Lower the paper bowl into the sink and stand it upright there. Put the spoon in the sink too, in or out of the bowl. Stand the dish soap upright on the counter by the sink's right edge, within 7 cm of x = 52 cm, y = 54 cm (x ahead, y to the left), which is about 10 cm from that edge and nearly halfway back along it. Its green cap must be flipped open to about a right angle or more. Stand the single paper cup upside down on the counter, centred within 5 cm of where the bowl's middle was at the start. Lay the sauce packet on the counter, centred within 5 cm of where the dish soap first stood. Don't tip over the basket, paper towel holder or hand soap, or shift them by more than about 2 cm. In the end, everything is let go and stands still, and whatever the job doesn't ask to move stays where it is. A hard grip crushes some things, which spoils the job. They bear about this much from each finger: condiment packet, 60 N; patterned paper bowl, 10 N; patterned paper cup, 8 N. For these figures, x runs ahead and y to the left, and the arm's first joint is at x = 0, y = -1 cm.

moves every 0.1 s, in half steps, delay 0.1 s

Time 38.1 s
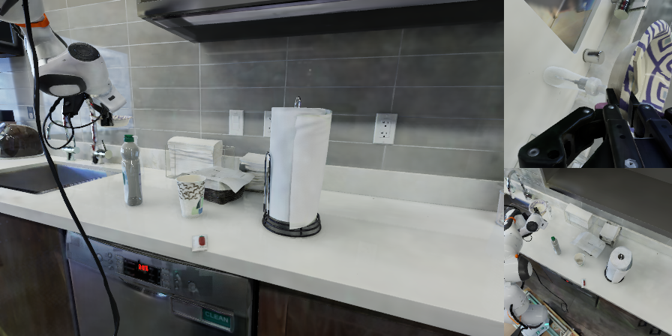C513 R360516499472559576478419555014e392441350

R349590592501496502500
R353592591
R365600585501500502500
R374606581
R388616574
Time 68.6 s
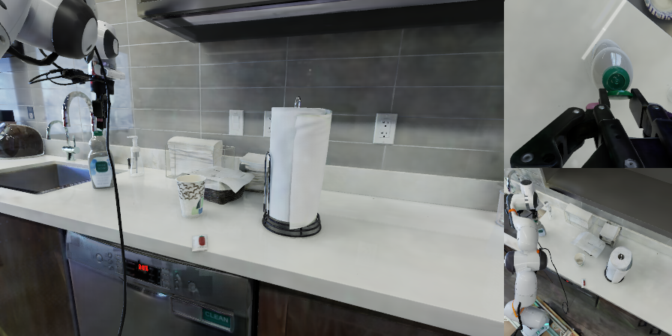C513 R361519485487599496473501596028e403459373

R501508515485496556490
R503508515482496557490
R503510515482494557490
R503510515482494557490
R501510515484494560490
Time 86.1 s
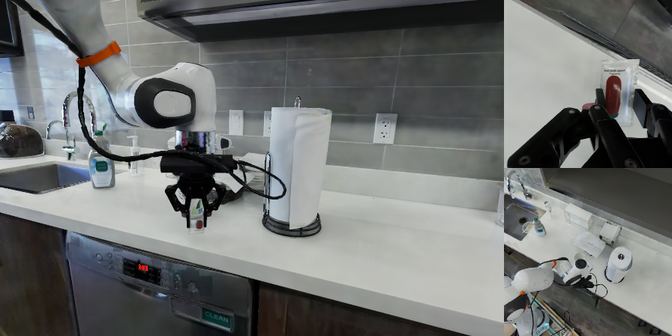C513 R469566390499600501401500487034e405430320

R386450555499550498490
R382456557497552497490
R375468559496550499490
R372476562498550500490
R371484568498548500490
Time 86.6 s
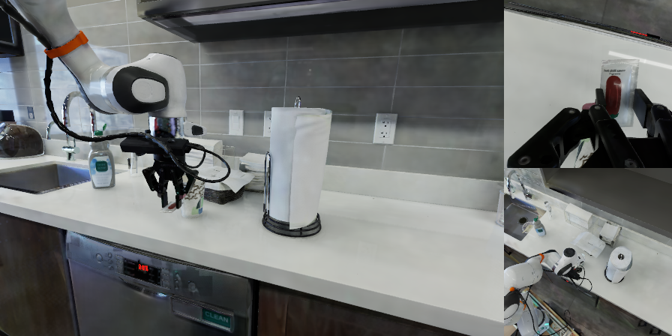C513 R450560403500600501401500516034e397430318

R370490572498548500490
R373496577496546501490
R376504584495546503490
R386516592495542503490
R397526599495540503490
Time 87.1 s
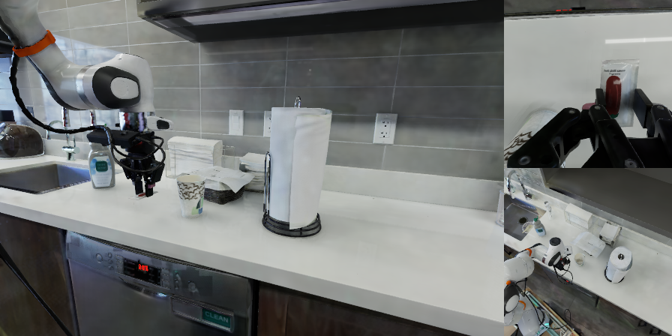C513 R426558418501600503409500541034e395431321

R406540610495536503490
R412550619497534503490
R419558625499532506490
R423562626499530506490
R439564603499524506490
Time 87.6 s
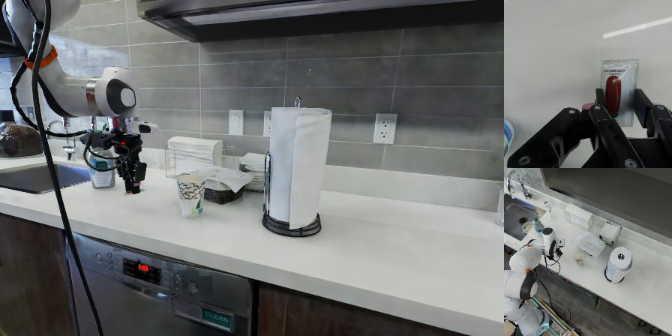C513 R410564437503600501419502558034e409434335

R455562578499518506490
R477558546497512503490
R490552526498508500490
R496532516500506498524
R496516509501504496524
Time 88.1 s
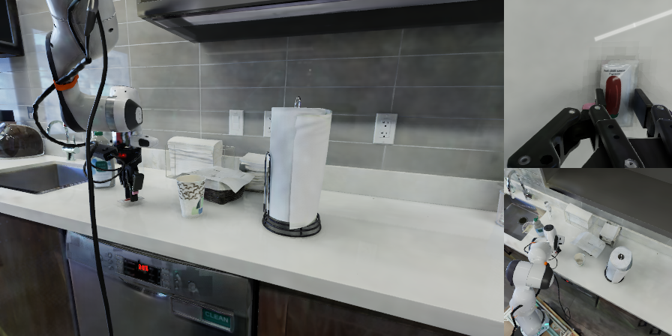C513 R403575448499600499424500565034e420442350

R496504507501504496524
R497498505503502497517
R497496503503502497508
hold
hold
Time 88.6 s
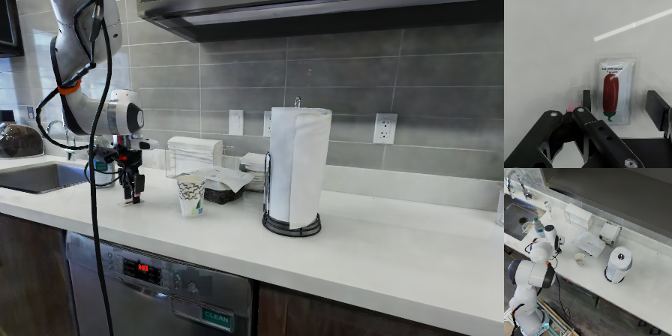C513 R403576448499600500424499565058e421444352

hold
hold
hold
hold
R503500497
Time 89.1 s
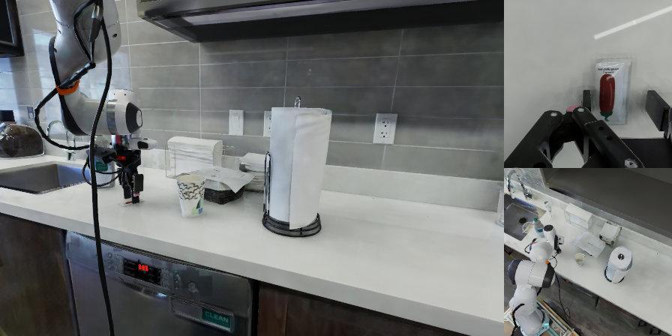C513 R403576449500600500425500566058e421443352

R504452491500500498530
R503404486500500498530
R504364466498500500528
R505340442496498499518
R508334422494498499510
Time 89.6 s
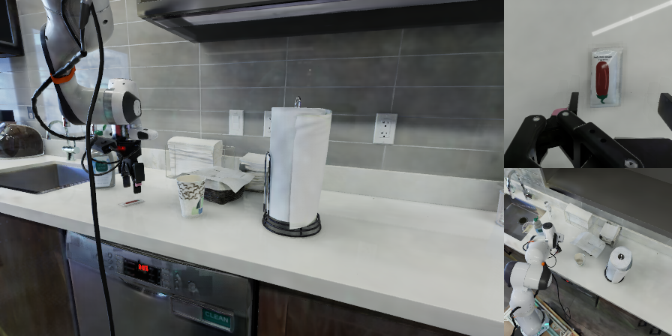C513 R403565450499600502426498567084e416440346

R510338406495496497500
R508360405495496497500
R506378411497496497500
R505410425
R504434437
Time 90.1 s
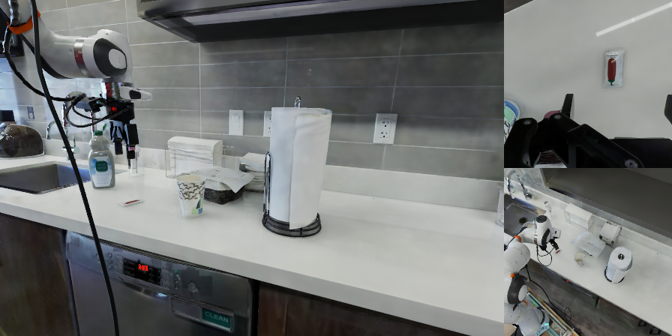C513 R405537439501600502426500567089e398431326

R500464455495496503500
R495486468495496505500
R491500477494496507500
R488506483494494509500
R487506485494494509500
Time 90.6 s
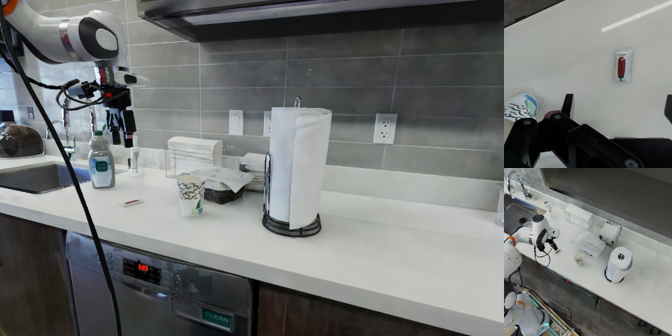C513 R407530435504600502426502567089e390431318

R487506485496494509500
R490504489496496507500
R496502493
R499500496
hold
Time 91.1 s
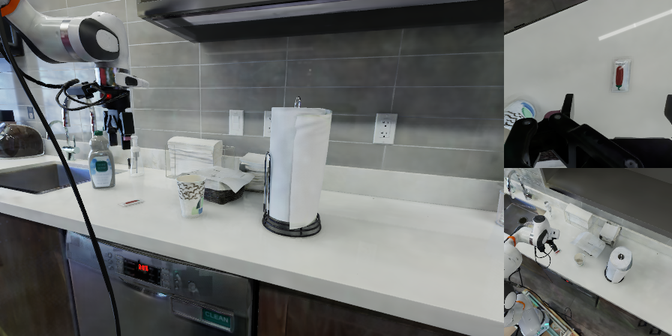C513 R405531433500600500425500566089e391431318

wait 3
R502500499500502500500e498500500
R504506493499506506500e500500500
R506516485497514512500e502500500
R508526475495522519500e506500501
R512536468496528528500e510498500
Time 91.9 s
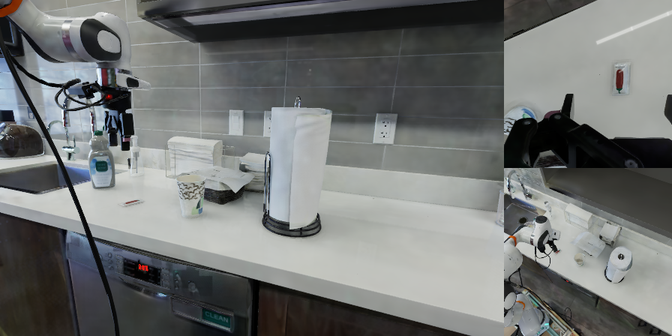C513 R405532432496600499427498569089e391431318

R513542462494536536500e514498501
R514544458494544542500e516498502
R514544458495550548500e518498500
R512542460496556552500e518498500
R513538464497562557500e520498501
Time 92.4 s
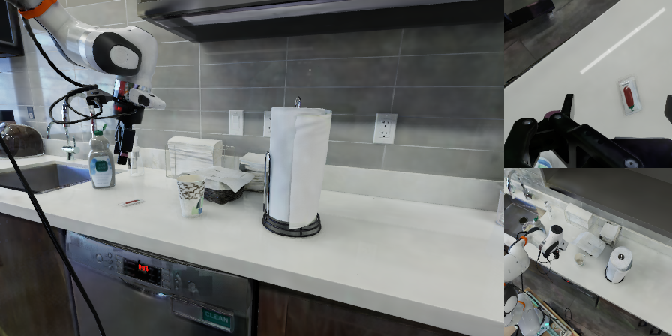C513 R407539425470595501450483585089e393430318

R516534469498568559500e523498499
R522528476500574560500e523498497
R529522482502578562500e525498498
R538518486506582563500e526498496
R551512492508584563500e526498496
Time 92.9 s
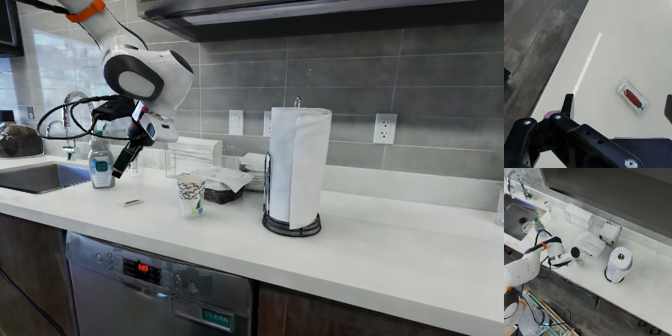C513 R412543421441576525502470595089e396430317

R566510491508586561500e526498496
R578508490509586558500e526498494
R590508486511586556500e524498493
R597510482512584554500e524498493
R603514473511582550500e524500493
